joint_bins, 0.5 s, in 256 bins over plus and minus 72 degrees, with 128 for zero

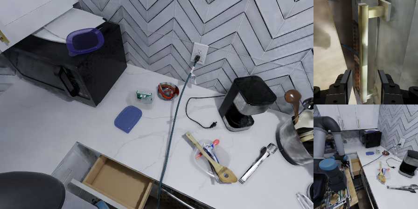R joints -113 -51 146 -174 -120 -16, 105 272 -115, 40 -35 -85, 91 1 42, 28. Camera 157 12 827, 53 24 -81, 41 -91 0

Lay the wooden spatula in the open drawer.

121 85 129 168 130 122 105
